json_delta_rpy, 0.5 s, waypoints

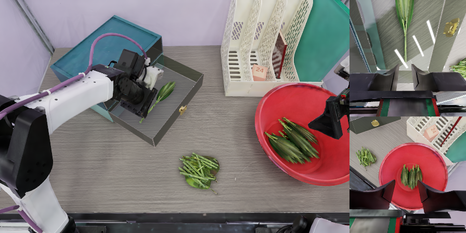R 281 -362 215, 56 48 -68, 64 -77 -1, 71. L 384 133 71, 34 -22 -91, -54 -84 0, 34. Camera -7 4 707, 50 2 -86, 1 -100 -2

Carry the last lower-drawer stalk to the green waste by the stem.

{"right": {"position": {"x": -0.2, "y": 0.1, "z": -0.1}, "grip": 0.83}, "left": {"position": {"x": 8.1, "y": -4.7, "z": -45.5}, "rotation": {"roll": 0.0, "pitch": 0.3, "yaw": -0.2}}}
